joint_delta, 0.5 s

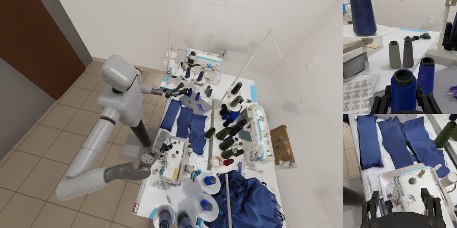R joints -23 92 28 -118 58 31 57, 347 -193 355, 20 71 -68, 96 -27 0, 72. L joints 21 20 -10 -97 -26 -4 22, 442 494 123, 86 49 -14, 49 -87 1, 40. Camera 434 -430 1129, -11 50 -86, 98 22 0

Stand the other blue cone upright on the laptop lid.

R500500500500500500500501 L489494511542507467492460
